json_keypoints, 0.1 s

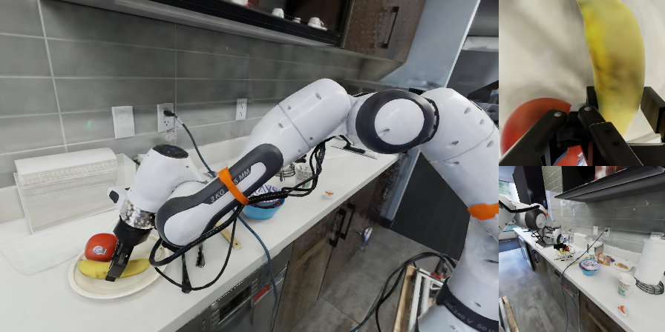R 686 430 24, 28 29 -92, -76 65 -2, 42. Camera 189 635 535, 52 -75 -40, -79 -60 11
{"arm": {"points": [653.5, 396.0, 133.7, 710.0, 410.1, 24.3, 663.0, 450.5, 22.8]}}

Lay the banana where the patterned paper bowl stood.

{"arm": {"points": [656.1, 397.5, 130.1, 709.9, 414.9, 21.1, 670.8, 448.5, 19.4]}}
